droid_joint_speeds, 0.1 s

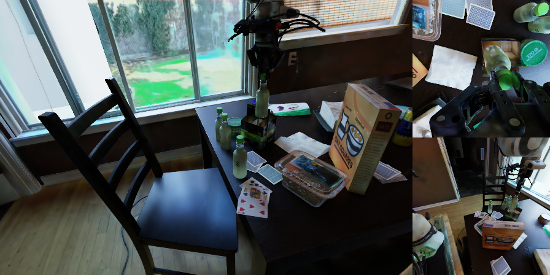R joints 1 23 -10 -96 4 119 60, 658 -91 301, -1 0 -100, 93 36 -1, 26. Camera 95 396 514, 78 -33 -53, -44 -89 -8

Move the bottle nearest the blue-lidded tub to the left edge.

[0.07, -0.03, 0.02, -0.04, -0.02, 0.01, 0.09, 1.00]
